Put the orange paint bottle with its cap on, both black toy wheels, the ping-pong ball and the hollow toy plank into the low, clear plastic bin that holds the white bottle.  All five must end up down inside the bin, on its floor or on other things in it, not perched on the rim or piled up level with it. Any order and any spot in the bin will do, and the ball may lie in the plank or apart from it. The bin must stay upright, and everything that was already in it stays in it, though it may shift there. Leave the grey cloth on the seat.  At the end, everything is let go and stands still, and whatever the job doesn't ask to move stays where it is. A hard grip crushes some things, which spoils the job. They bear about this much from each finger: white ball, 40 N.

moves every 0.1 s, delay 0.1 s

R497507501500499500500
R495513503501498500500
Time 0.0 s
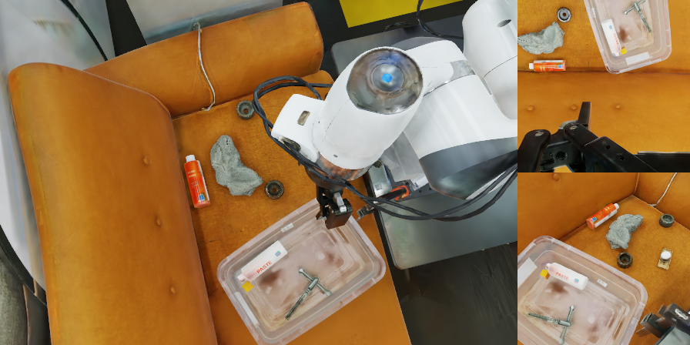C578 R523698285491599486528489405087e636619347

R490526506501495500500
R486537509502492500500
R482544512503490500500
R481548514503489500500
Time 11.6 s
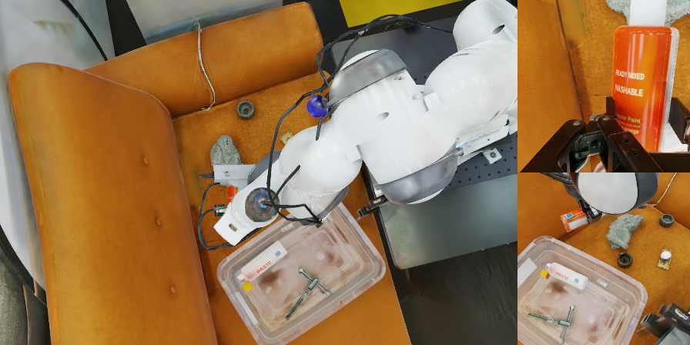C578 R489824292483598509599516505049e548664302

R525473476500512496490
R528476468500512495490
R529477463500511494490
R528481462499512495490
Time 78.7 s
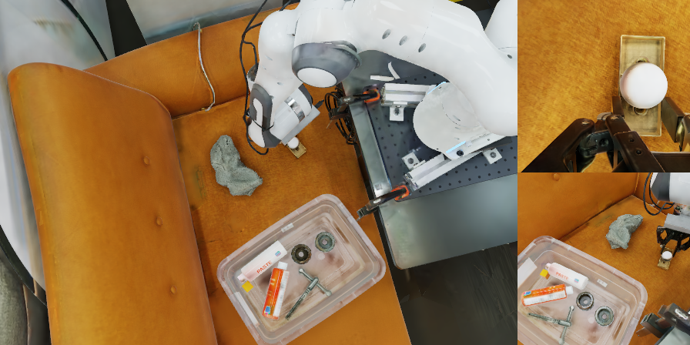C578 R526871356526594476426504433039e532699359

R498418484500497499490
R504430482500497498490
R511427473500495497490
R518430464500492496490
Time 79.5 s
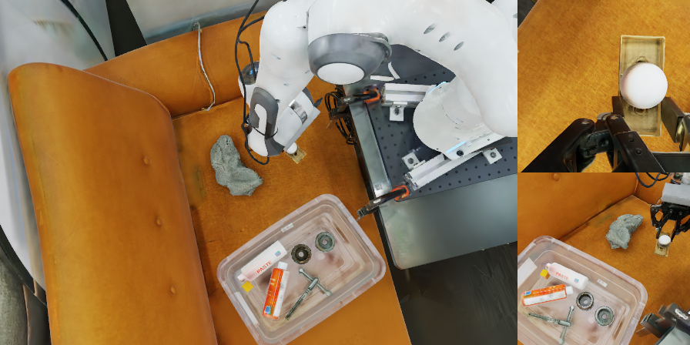C578 R522842342527594479436501423039e535671348

R526448453502487497490
R526454456502487497490
R525459459502487497490
R521467472502491497490
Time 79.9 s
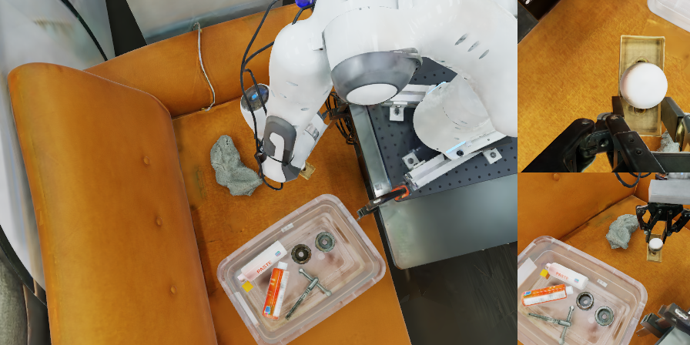C578 R527831327530594483448501415039e539661337

R521470471502491497490
R521471469502490497490
R518476477502492497490
R519476472503491498490
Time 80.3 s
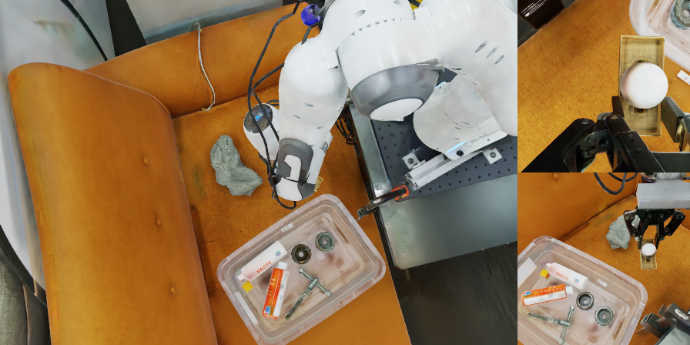C578 R530826317532594487457502410039e542656329

R520476468503490498490
R522477462502488498490
R523478458502488498490
R524481457503488498490
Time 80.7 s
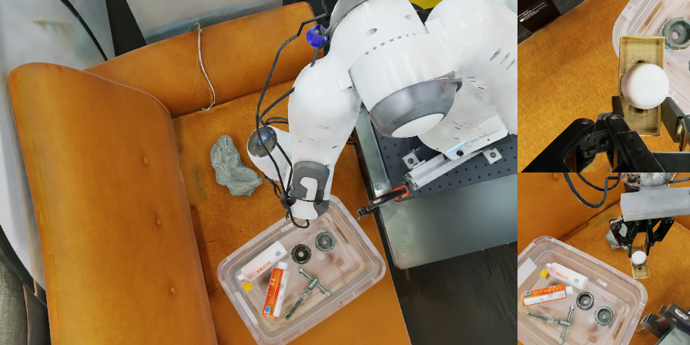C578 R533823307533594490468501405039e545653322

R524483458503488498490
R523487460503488498490
R521491460503489498490
R519496460503489498490
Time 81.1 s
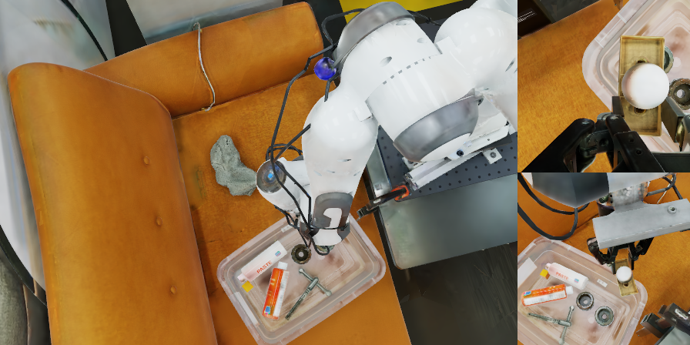C578 R539822293534594495481502402039e549652313

R518500460503490499490
R517508461503491499490
R517515462503492498490
R516522464503492498490
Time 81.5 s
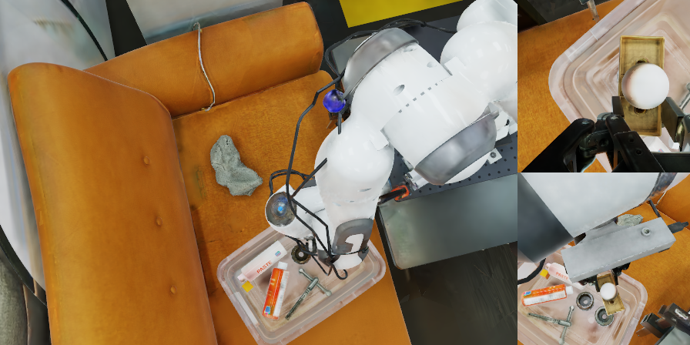C578 R544822280534594499492501400039e553654305

R515527466504493498490
R514532469504495498490
R513535470504497499490
R511539474503499499490
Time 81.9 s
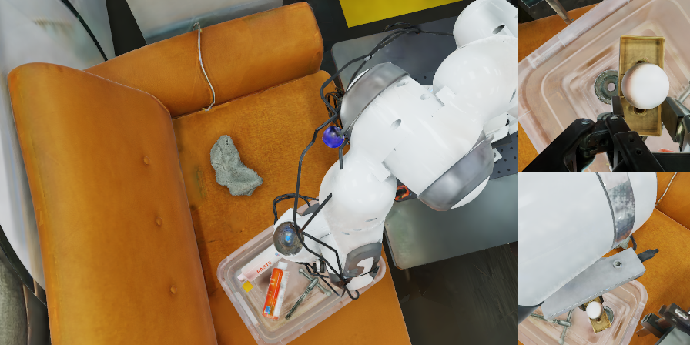C578 R548829269535594501500501400039e553661297

R509541476503500499490
R507544479503501500490
R505547481503501500490
R504549484503501501490
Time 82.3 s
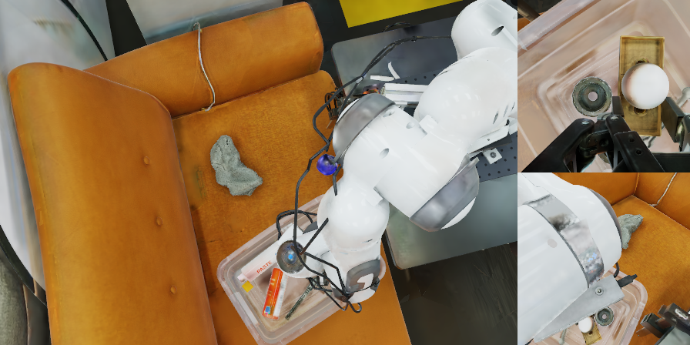C578 R551840262536593502501502400039e552672291

R504551486503501501490
R503537491
R502535493
R500531495
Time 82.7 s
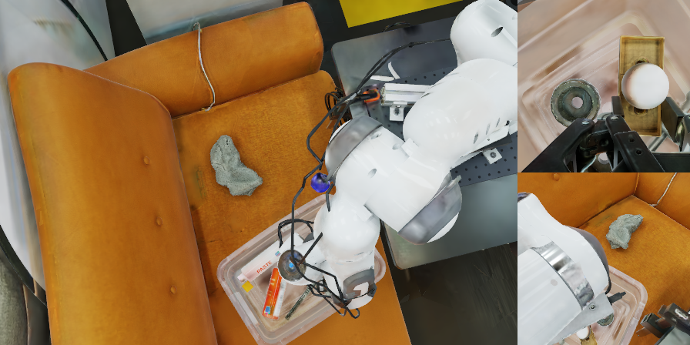C578 R552853259536593502500502400038e551685287

R500529495
R500522497
R500520498503500501490
R500517499503500501490
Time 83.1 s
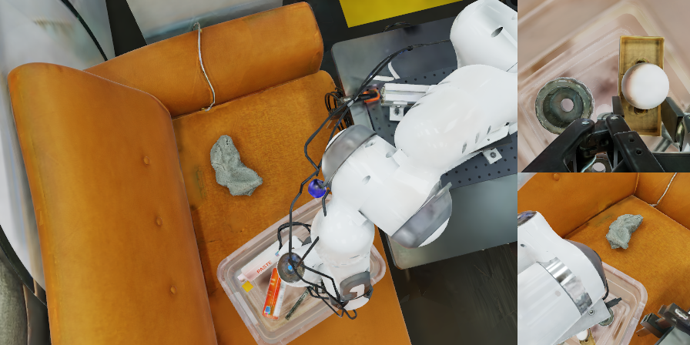C578 R552861258536593502500502400038e551692286

R500515500503499501490
R501514501503499501490
R501513501503499501490
R501512501503499501490
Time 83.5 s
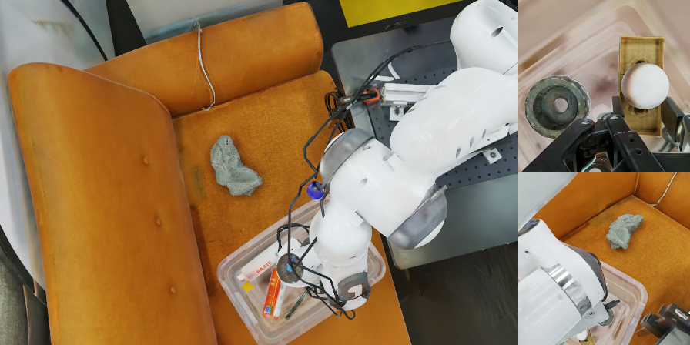C578 R552865257536593501500501400038e551697286

R501512501503499501490
R502511502503499501490
R502508502504499501490
R502505502504499501490
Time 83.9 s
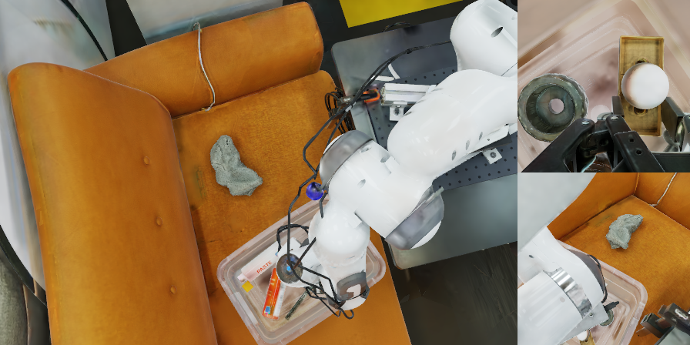C578 R552868257536593501500501400038e551700286

R501502502504499501490
R501501503504499501490
R501500504504500501490
R501500504504500501490
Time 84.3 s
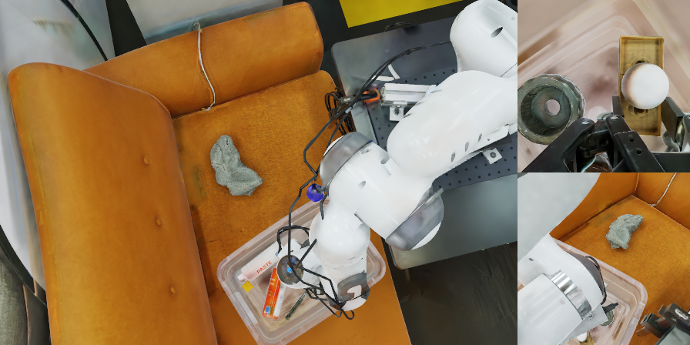C578 R552869256536593502500502400038e552701286

R500500504
R500499503
R500499502
R500498502
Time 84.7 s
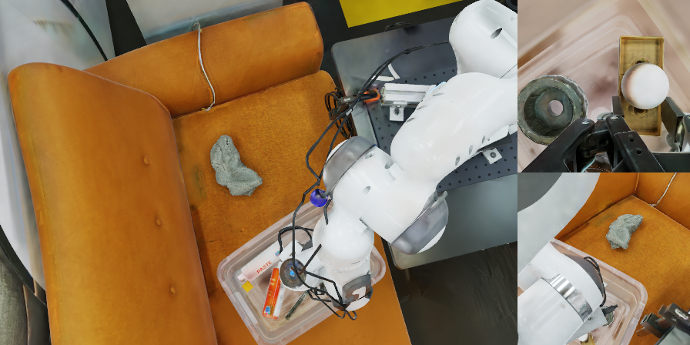C578 R553869257535594504500505400038e553701284

R500498502
R500498501
hold
hold
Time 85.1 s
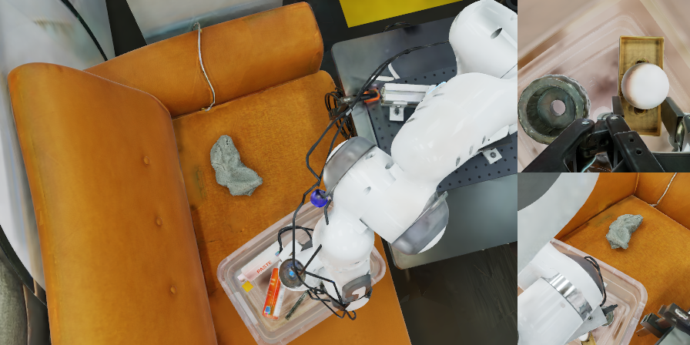C578 R552869257535594505500505400038e553701284

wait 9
R502499500499500500515
R502499500499500500515
R502499500499500500515
R502498500499499500510
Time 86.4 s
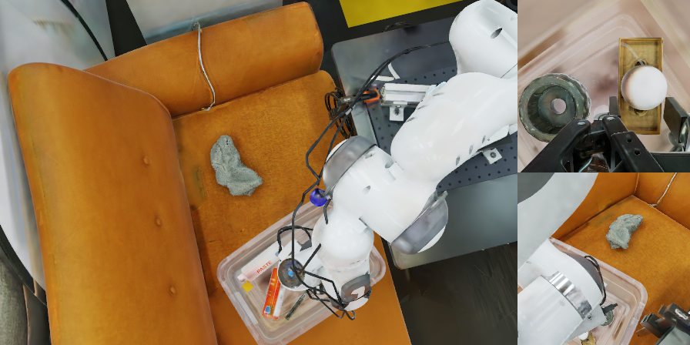C578 R552869257535593505500505400048e553700285

R501489499
R500480499
R498462499
R496447500
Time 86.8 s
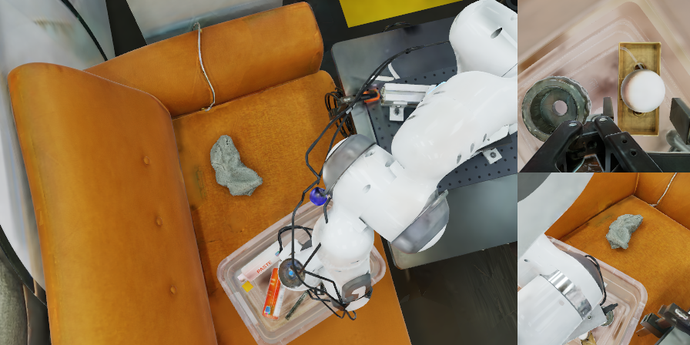C578 R553867257536593505500505400053e553697285

R494434501
R493427502
R492423503
R492423503
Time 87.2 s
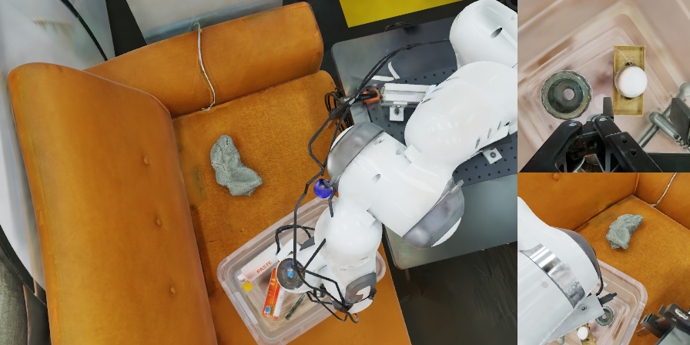C578 R550850256535594504501504400053e553683286

R490423504
R488425504
R491446505
R495468505
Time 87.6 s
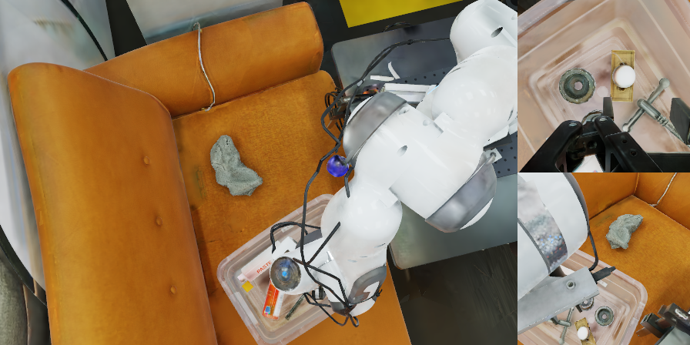C578 R546829256536593503502503400053e556665291

R499487504
R500498503
R499502501
R496502498
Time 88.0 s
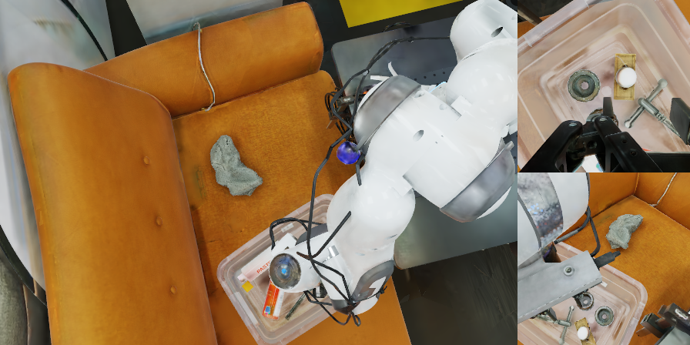C578 R547823257536593504502503400053e558658293

R495502497
R496502497
R497502496
R497501495
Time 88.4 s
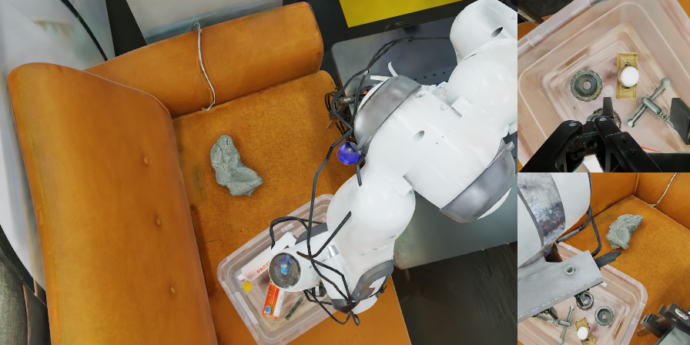C578 R546823258536593504501504400053e558658293

R498501496
R499502498
R500502500
R501502501
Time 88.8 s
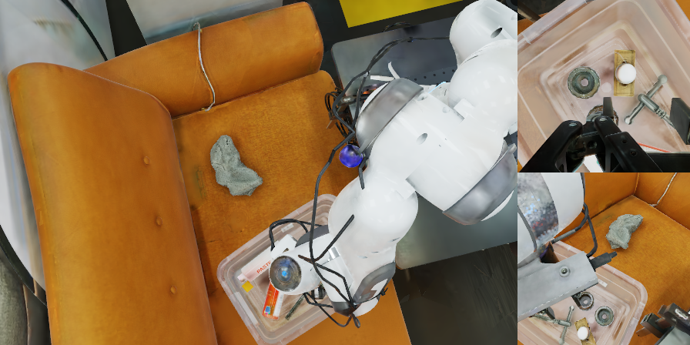C578 R545823257535594504501504400053e559658292

R501502501
R501502500
hold
hold
hold
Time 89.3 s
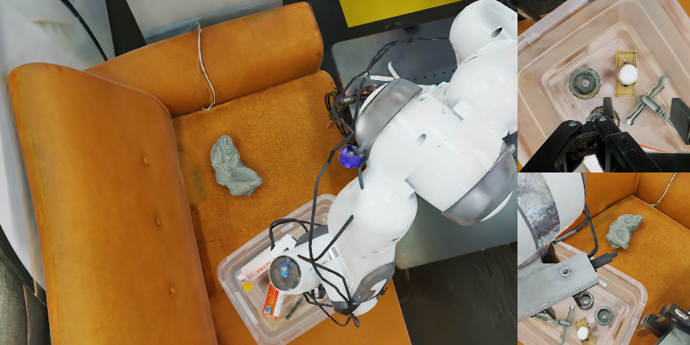C578 R546823257535594505501505400053e559659292

hold
hold
hold
hold
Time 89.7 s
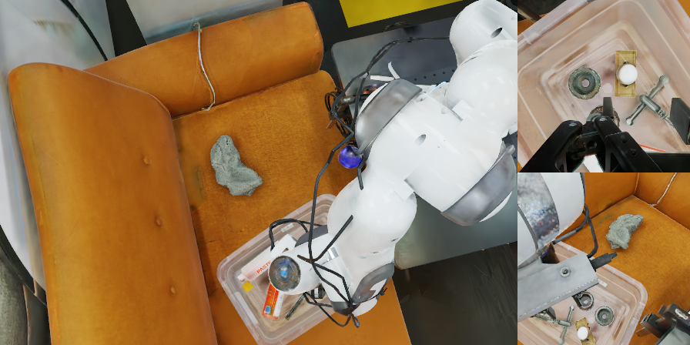C578 R546824257535594505501505400053e559659292

hold
hold
hold
hold
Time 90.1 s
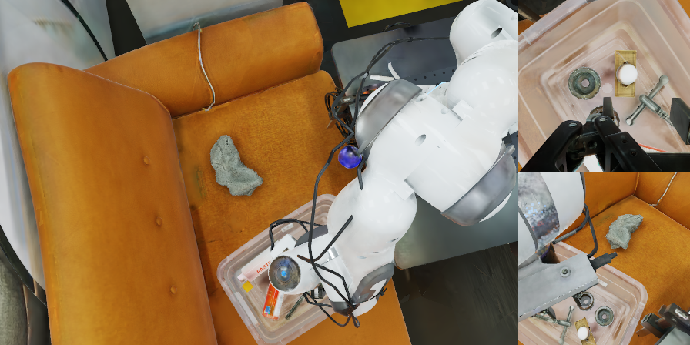C578 R546824257535594504501505400053e559659292

hold
hold
hold
hold
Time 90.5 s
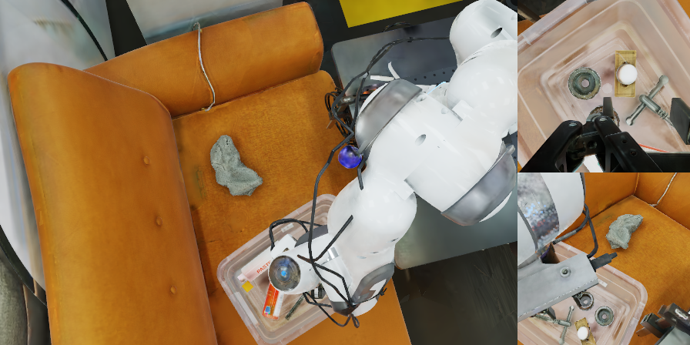C578 R546824257535594504500505400053e559659292

done
